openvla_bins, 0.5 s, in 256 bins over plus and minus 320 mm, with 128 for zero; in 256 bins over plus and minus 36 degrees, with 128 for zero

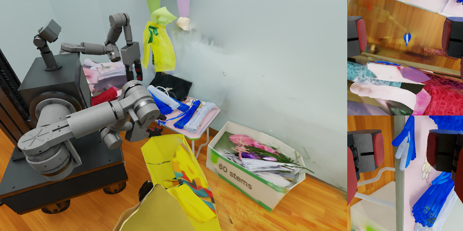R -81 53 1190, 50 -1 87, 31 -93 -19, 66. L -293 -258 1402, 2 79 62, -37 58 -73, 106. Camera 1138, 0 -77 -64

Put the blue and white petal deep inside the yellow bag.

128 129 128 127 127 129 64 128 128 128 128 128 128 255
